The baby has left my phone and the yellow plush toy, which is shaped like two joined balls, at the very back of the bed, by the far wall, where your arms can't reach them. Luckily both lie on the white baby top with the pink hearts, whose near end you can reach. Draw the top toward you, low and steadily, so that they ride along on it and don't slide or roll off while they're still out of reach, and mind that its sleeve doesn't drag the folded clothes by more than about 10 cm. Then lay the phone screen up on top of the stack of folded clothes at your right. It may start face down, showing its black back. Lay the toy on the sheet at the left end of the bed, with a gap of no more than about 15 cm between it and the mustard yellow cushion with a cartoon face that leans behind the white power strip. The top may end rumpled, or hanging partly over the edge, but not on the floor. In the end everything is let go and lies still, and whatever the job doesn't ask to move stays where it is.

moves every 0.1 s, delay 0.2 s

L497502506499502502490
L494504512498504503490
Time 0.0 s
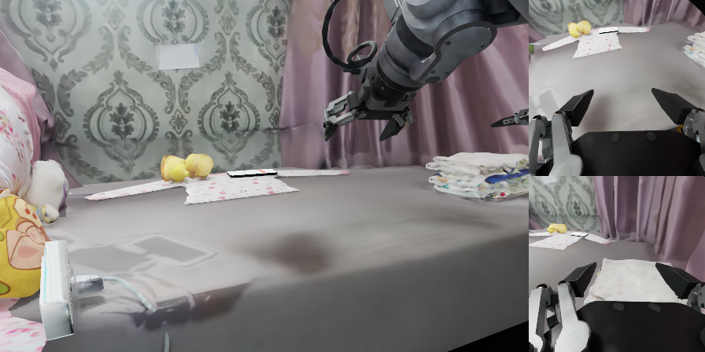C511 R650520510447530579583499556099e740493375 L537519421483560578598504518099e602472289

L488509525497509506483
L482514535496513510489e427505514
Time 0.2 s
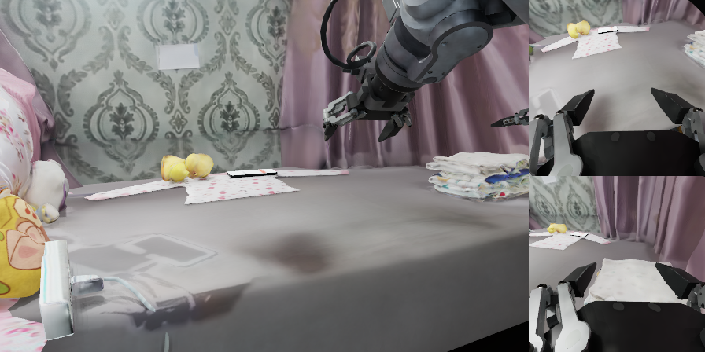C511 R650520510447530579583499556099e740493375 L537520423484560578599505516094e599473289

L476518545494517512483e407500525
L474521551492519514489
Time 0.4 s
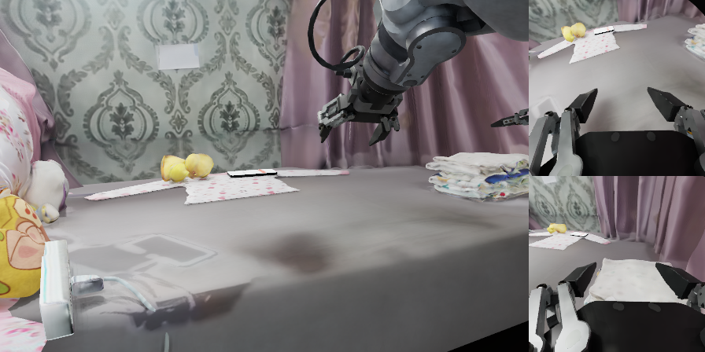C511 R650520510447530579583499556099e740493375 L535521429486561578599511509084e587475291

L471521554493519515483
L472522553493519514488
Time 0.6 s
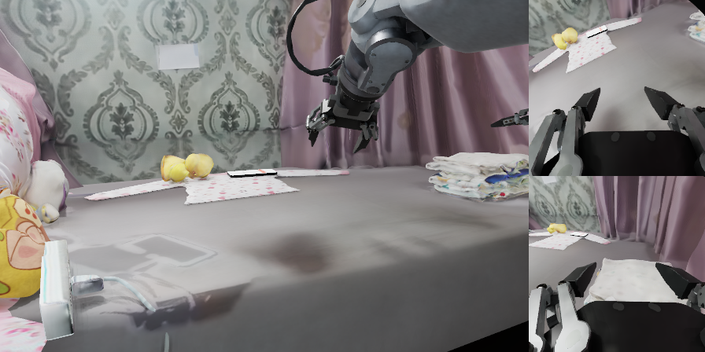C511 R650520510447530579583499556099e740493375 L530525438491564576598520495075e569474297

L470523553492519514483e423478561
L468521553492519515488e439486566
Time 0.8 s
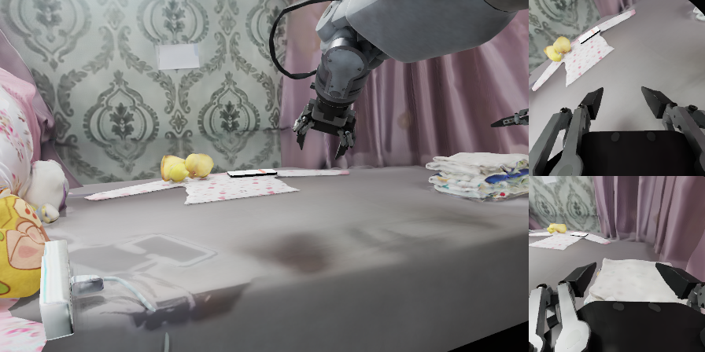C511 R650520510447530579583499556099e740493375 L526529450495567574593530479066e550473307

L466521552492519516483
L468521554493519515489
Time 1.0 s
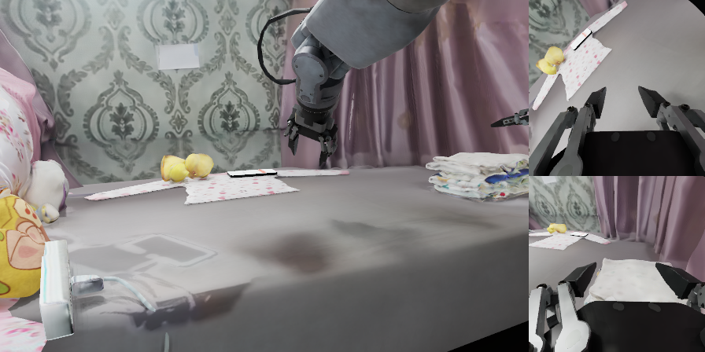C511 R650520510447530579583499556099e740493375 L521533461499571571586537464056e536470319

L468519557494519514485
L469519556493518514490
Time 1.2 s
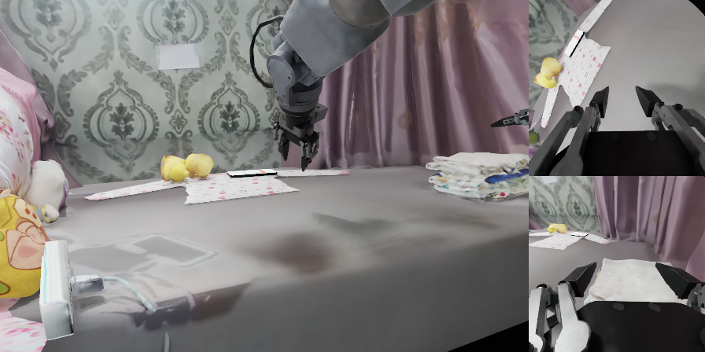C511 R650520510447530579583499556099e740493375 L515538471501575566574544450047e529472333

L470520553493516513493
L473522551494515511500
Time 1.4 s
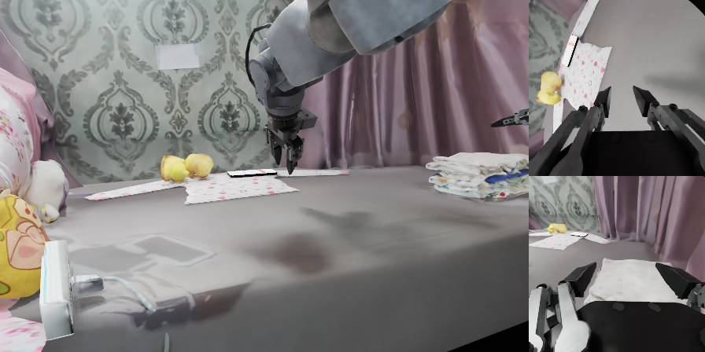C511 R650520510447530579583499556099e740493375 L510542482502578563561548437038e527477347

L478523541495511508500
L482521533496507506500
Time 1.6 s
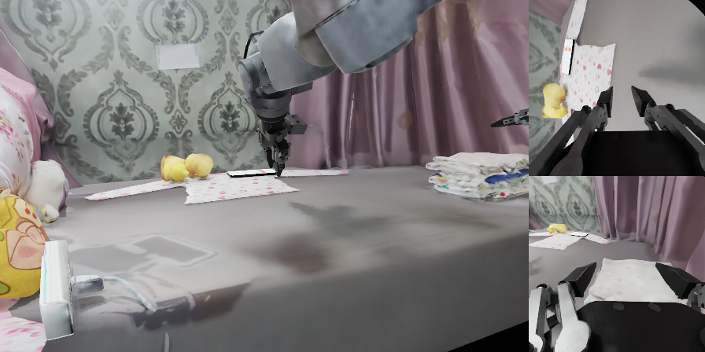C511 R650520510447530579583499556099e740493375 L505546493503581559548551428035e526479362

L487516520497503504500
L493511513499501502500
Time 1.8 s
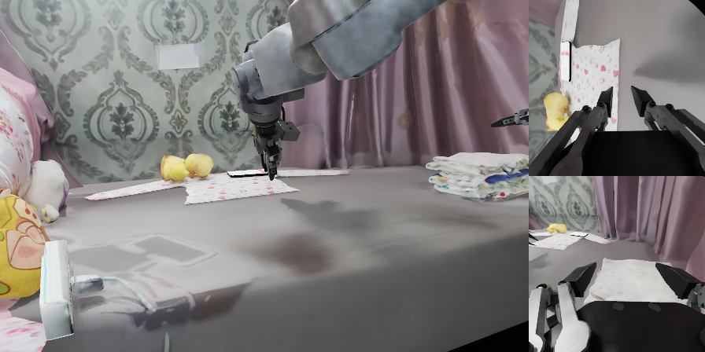C511 R650520510447530579583499556099e740493375 L502550502503583556539551423034e527480373

L495505505
L498502502
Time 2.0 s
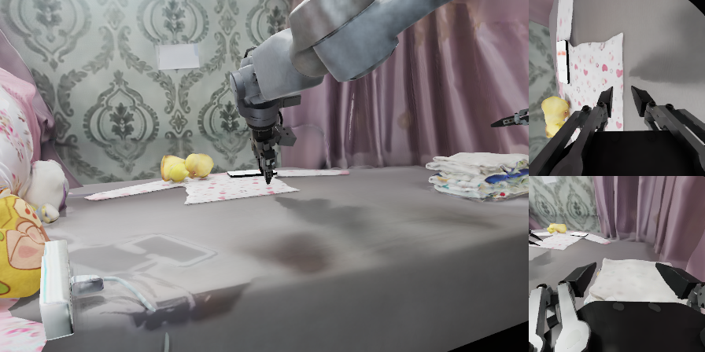C511 R650520510447530579583499556099e740493375 L500553505502584555536550422034e528481379

hold
L500499502
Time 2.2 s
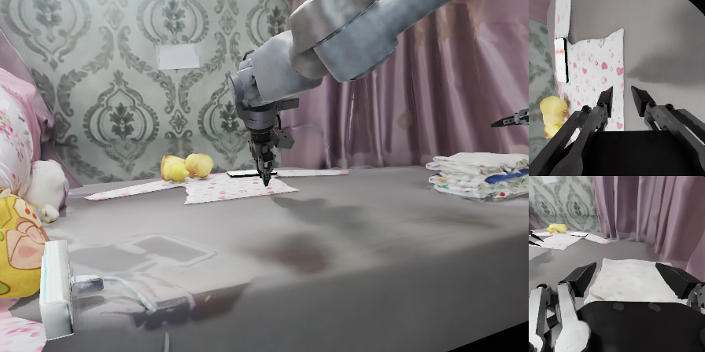C511 R650520510447530579583499556099e740493375 L499554506502584555536550422034e528481381

hold
hold
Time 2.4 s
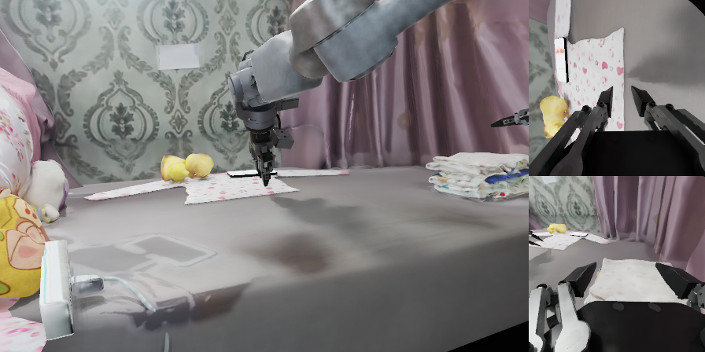C511 R650520510447530579583499556099e740493375 L499554506502584555536550422034e528481381

hold
hold
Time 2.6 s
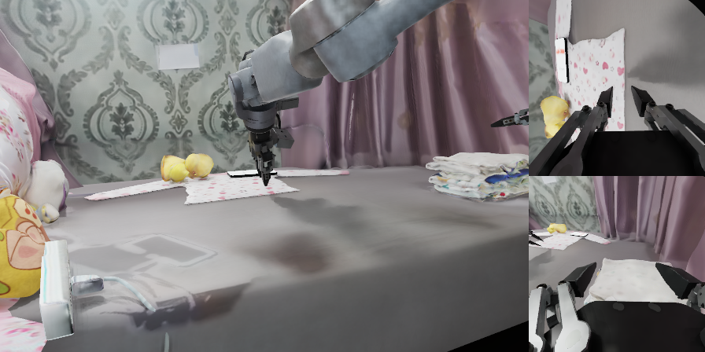C511 R650520510447530579583499556099e740493375 L499554506502584555536551422034e528481381

L501503503
L501507505
L501514509
L500518512
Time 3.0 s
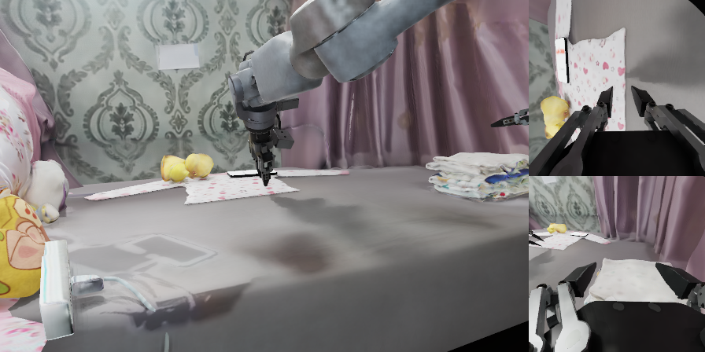C511 R650520510447530579583499556099e740493375 L499555507502584555536551422034e528481382

L499517510
L498515507
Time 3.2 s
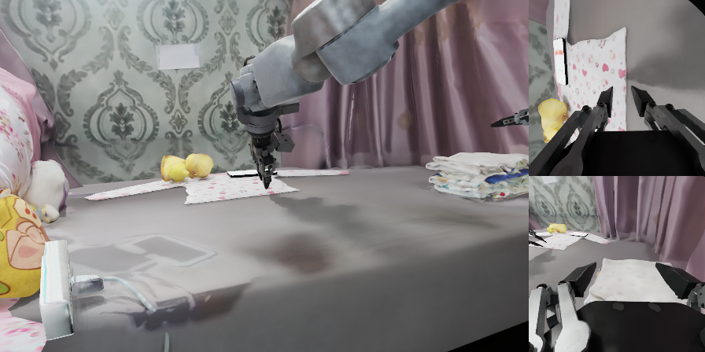C511 R650520510447530579583499556099e740493375 L499557509502583555536551422034e529482384

L497510504
L499506503
